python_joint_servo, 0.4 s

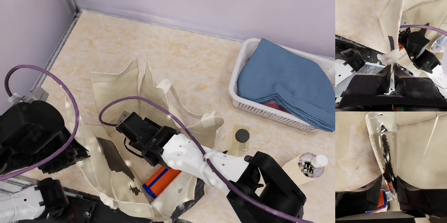R joints 65 120 84 -29 21 -15, 256 71 35, 47 19 -86, 86 -32 40, 41. L joints -46 45 72 -87 -15 -82, 110 206 263, 52 -17 -84, 51 -73 46, 6. Camera -11 -4 801, 44 9 -89, 24 -97 2
right.servo_j([1.129, 2.093, 1.461, -0.508, 0.368, -0.255])
right.gripper.move(0.041)
left.servo_j([-0.810, 0.790, 1.258, -1.514, -0.269, -1.438])
left.gripper.move(0.006)

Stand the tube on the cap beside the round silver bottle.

right.servo_j([1.138, 2.096, 1.484, -0.555, 0.335, -0.243])
right.gripper.move(0.000)
left.gripper.move(0.000)
